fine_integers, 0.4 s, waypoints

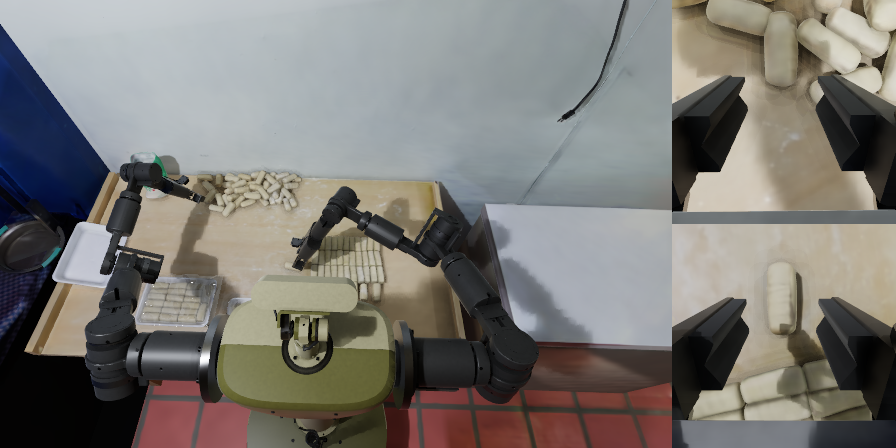R 418 80 81, 8 34 -94, 98 -21 0, 42. L 678 496 81, 42 -23 -88, -47 -88 0, 42. Camera -168 -37 1218, 54 -1 -84, 2 -100 2
41822,8038,8114,-22481,-18168,-4082,4247,67794,49641,8079,28451,-7150,7271,4216

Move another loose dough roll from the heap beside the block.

42124,9075,5622,-22493,-18205,-4066,4414,66852,50213,2599,28382,-7288,7293,4416
